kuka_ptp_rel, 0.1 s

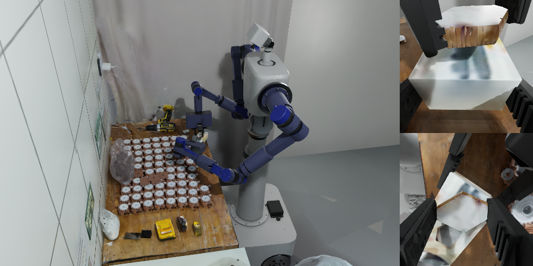R joints -92 120 72 -119 -28 122 -91, 326 -101 89, -1 11 -99, 100 6 0, 34. L joints 46 94 -27 -57 -107 67 87, 335 -96 43, -46 -82 -35, -87 50 -1, 51. Camera 515 1619 1291, -9 -82 -56, -99 11 0

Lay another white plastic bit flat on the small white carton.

R: PTP_REL {A1 -0.13, A2 -0.04, A3 0.02, A4 0.19, A5 0.10, A6 -0.31, A7 0.08}
R: GRIP(0.0)
L: GRIP(11.6)
